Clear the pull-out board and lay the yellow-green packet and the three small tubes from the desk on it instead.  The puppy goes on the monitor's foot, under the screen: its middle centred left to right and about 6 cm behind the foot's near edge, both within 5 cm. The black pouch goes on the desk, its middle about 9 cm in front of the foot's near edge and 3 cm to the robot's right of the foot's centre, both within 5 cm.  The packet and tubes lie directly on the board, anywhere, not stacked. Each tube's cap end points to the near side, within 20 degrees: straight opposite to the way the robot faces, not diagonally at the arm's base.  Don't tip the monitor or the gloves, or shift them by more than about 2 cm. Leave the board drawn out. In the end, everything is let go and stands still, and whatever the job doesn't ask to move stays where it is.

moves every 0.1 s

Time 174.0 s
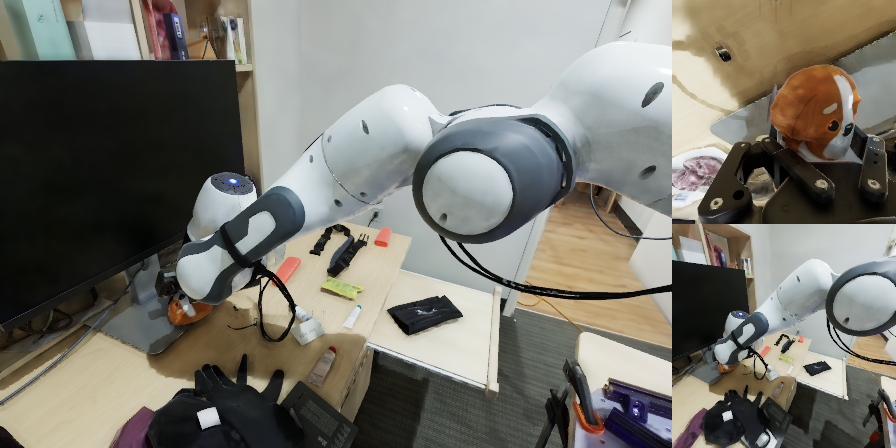C528 R422629400457588521428481433080e540524333

R501500499500500499511
hold
hold
hold
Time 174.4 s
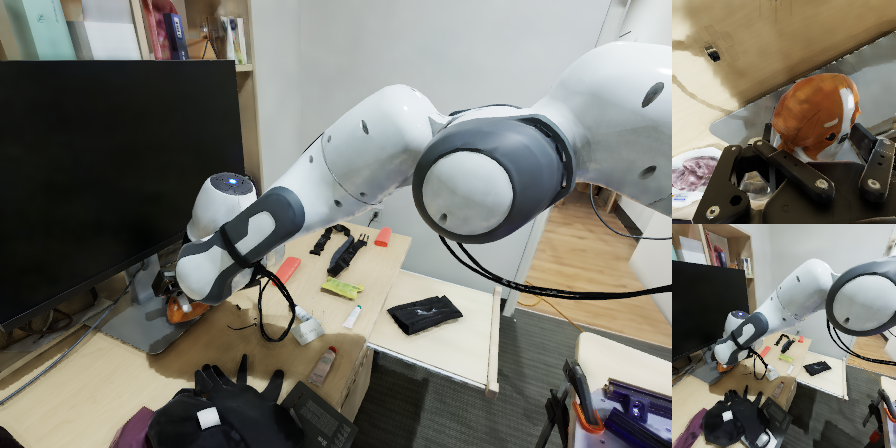C528 R422629400457588521428481433087e540524333

hold
hold
hold
hold
hold
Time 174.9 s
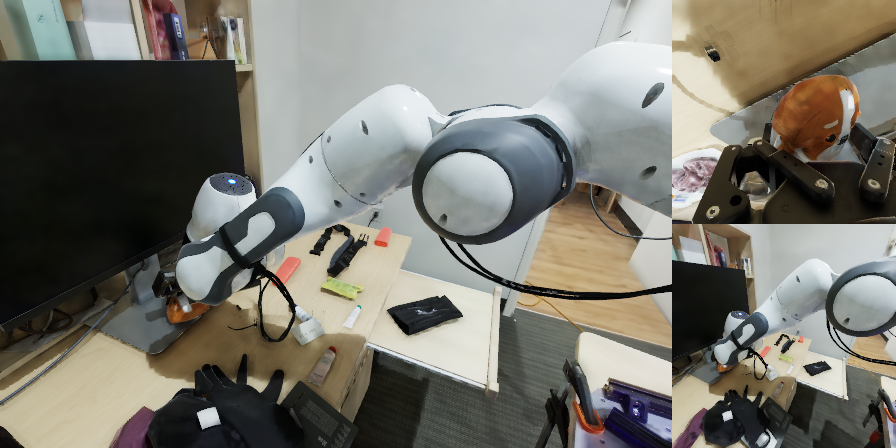C528 R423629400458588521428481433087e540523333

R509479496
R518460491
R532446488
R544439486
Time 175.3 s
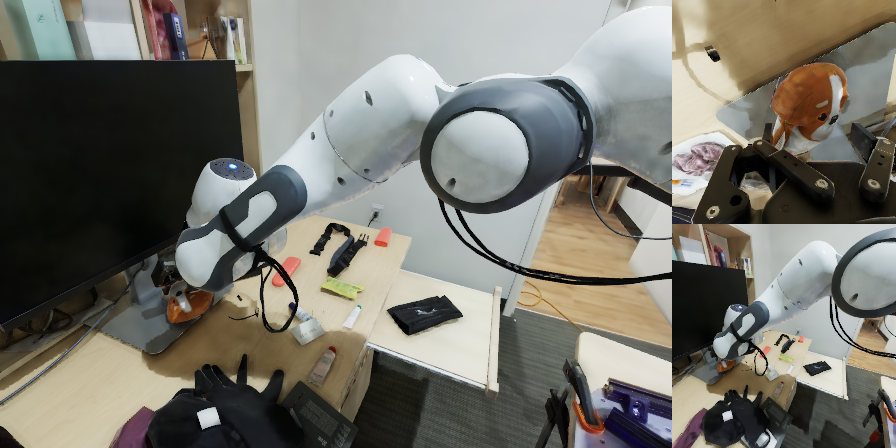C528 R424620400458588522428482433087e541514333

R555449489
R562462492
R563473493
R561479493500497501460
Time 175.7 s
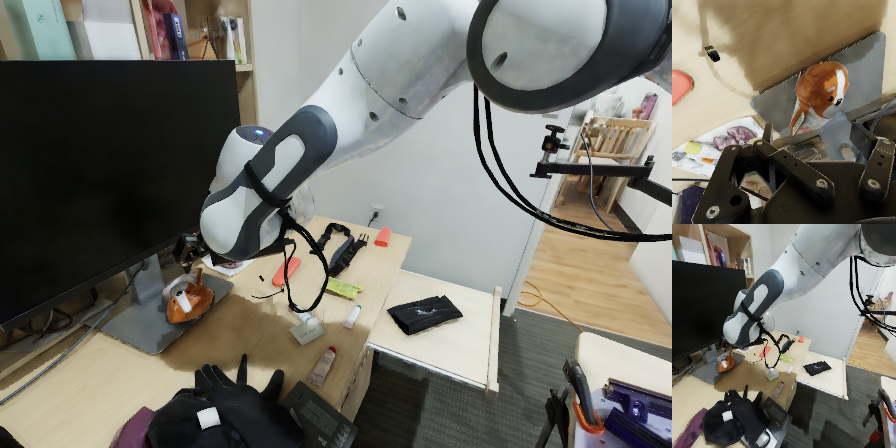C528 R438609401460589522426482435086e547495333

R558480492500497502460
R554479492500496502460
R553477493500496502460
R551476494501496502460
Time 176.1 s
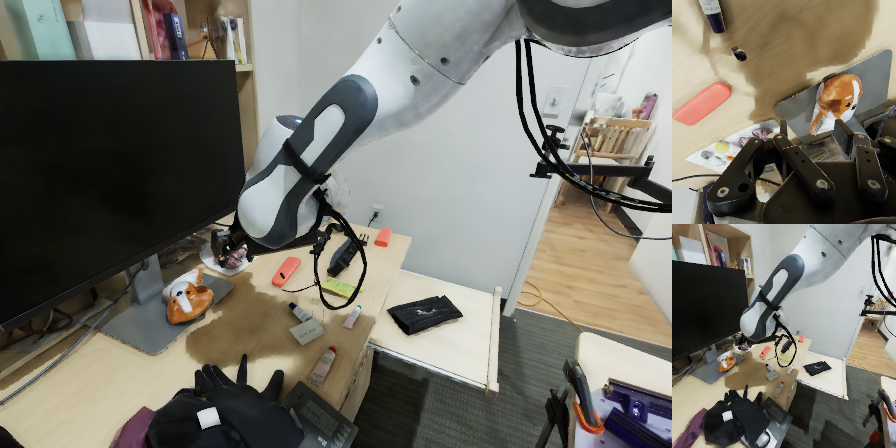C528 R453604402459589521426482435052e555484336

R548476495501497502460
R536481493501497502460
R531483493501497502467
R525484493502497502477
